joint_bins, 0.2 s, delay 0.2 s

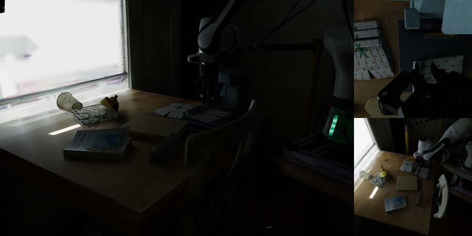R joints 75 26 -48 -130 32 144 -98, 478 219 88, 0 -1 -100, -98 -19 1, 34. Camera -438 1104 449, 75 -58 -33, -62 -79 0

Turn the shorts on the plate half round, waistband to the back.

135 126 124 133 122 122 137 111
